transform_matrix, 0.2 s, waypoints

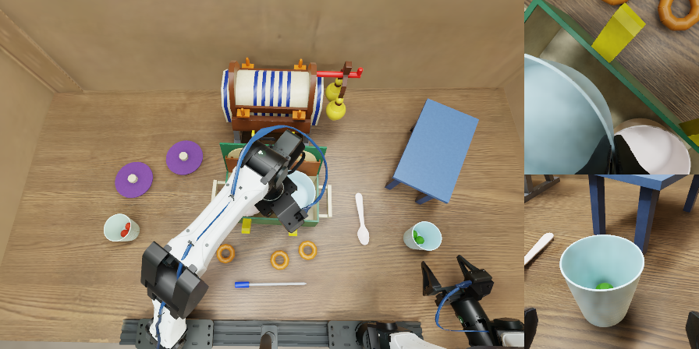R 175 -439 93, 93 15 -34, 16 -99 1, 91. L 318 -18 153, -10 -14 -98, -64 77 -5, 3. Camera 148 -5 869, 33 3 -94, 0 -100 -3
right matrix: 0.329 0.163 0.930 0.175 0.063 -0.987 0.150 -0.439 0.942 0.010 -0.335 0.093; gripper: 0.091
left matrix: -0.765 -0.637 -0.099 0.318 -0.622 0.770 -0.145 -0.018 0.169 -0.049 -0.984 0.153; gripper: 0.003

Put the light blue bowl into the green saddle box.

right matrix: 0.329 0.167 0.929 0.178 0.054 -0.986 0.158 -0.429 0.943 -0.002 -0.333 0.094
left matrix: -0.763 -0.639 -0.091 0.320 -0.623 0.766 -0.160 -0.021 0.172 -0.065 -0.983 0.154; gripper: 0.000
